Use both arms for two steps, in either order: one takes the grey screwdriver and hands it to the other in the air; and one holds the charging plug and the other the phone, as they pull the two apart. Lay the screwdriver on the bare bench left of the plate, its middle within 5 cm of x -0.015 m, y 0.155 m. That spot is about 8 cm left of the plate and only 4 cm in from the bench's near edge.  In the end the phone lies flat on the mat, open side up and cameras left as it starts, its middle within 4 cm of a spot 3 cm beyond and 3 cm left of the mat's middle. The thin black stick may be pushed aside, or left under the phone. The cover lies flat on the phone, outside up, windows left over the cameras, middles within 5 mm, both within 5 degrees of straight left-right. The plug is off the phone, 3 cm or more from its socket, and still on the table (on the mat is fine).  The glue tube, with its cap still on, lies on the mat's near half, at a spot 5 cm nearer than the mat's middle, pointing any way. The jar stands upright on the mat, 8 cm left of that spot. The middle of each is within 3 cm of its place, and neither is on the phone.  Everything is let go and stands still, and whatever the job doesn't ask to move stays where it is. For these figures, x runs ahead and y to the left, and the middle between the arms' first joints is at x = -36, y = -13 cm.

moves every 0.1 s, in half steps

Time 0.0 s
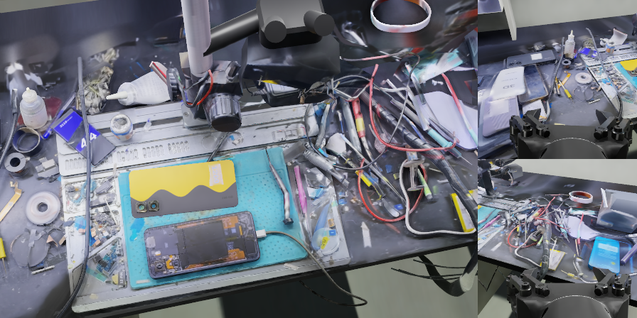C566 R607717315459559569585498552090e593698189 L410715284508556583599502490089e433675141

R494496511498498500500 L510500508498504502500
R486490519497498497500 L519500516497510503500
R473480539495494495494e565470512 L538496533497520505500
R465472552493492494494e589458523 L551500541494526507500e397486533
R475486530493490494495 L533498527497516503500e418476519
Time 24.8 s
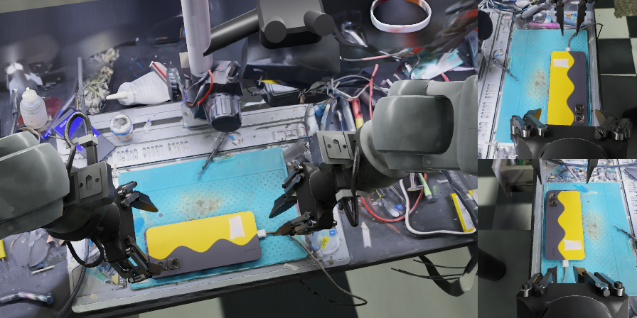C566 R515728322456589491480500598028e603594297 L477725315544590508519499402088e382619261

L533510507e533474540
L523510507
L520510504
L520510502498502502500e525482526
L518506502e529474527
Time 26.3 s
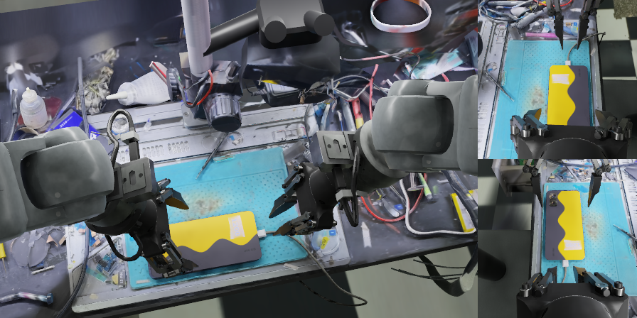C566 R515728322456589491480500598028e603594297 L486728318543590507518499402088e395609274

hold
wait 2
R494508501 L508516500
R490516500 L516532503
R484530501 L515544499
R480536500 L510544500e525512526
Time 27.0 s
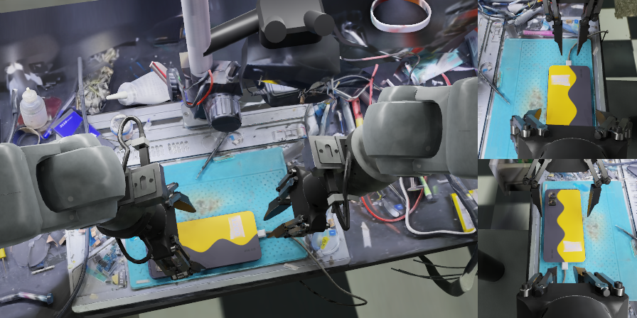C566 R512732322456589491479500598028e601596299 L489735318543590507518499402088e397612277

R486526497 L504528499e523498519
R492520498 L498514500
R494520501 L500506502
R496516499 L500504502
R500510500
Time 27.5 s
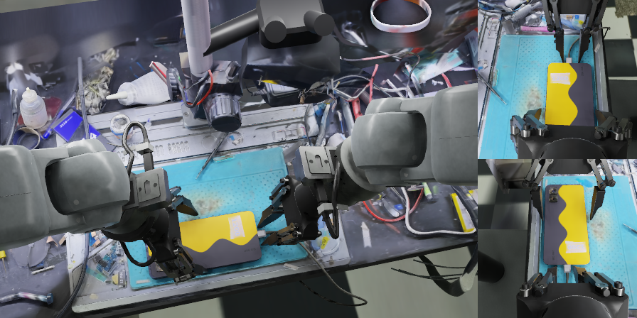C566 R510737321456589490479500598028e598599302 L489737318543590507518499402088e400612280

R499504504500500500473 L500502498500500502476e511486506
R501504504500500500473 L500502498500500502476e511486506
R500502502500500500484 L500500502502500500484
R500500500500502500491 L500500502502500500488
R502502498500502500491 L500500500500500500488
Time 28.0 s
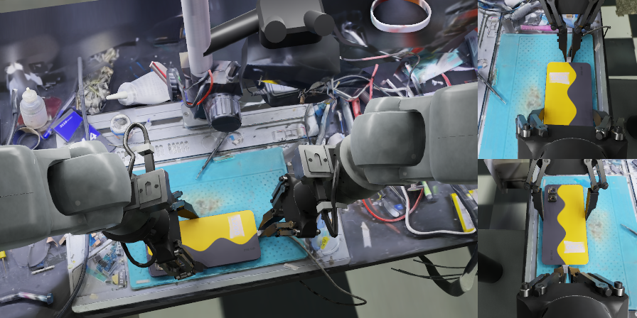C566 R510737322456589491479500598010e598600303 L489738318542590507518499402077e401611280

R502502498500500500491 L500500498500500500488
R510502500 L496500499
R516500501 L494500499
R520500504 L490500498
R515502505 L488500499
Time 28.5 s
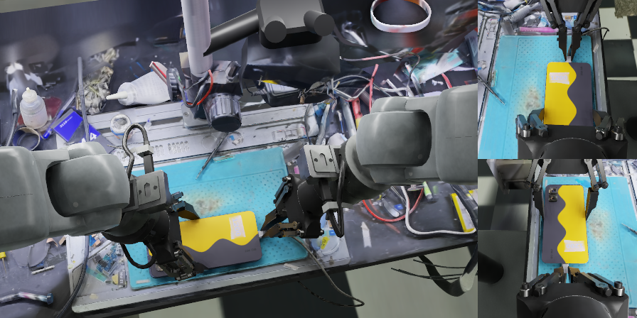C566 R512737322455589491479500598010e599600302 L489738318543590507518499402077e401610280

R517504506 L486502499e506486501
R513502505 L494500501e508486502
R513500507e516506493 L494500499
R513500507e516506493 L494500499
R509500506 L495500497
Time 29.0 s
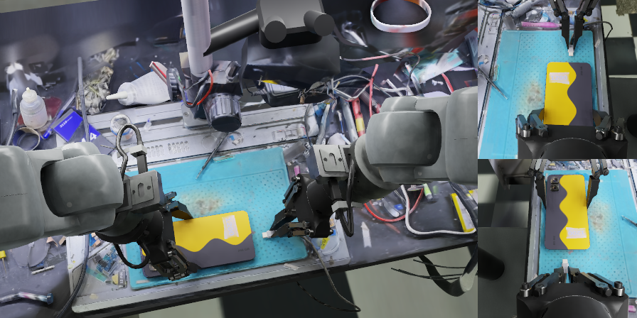C566 R515737322456589490479500598010e601600301 L487738318542590507518499402077e401609280

R505500505
R503500505
R503500505
R503500505
R503500505
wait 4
R500500500500500500516 L498498518
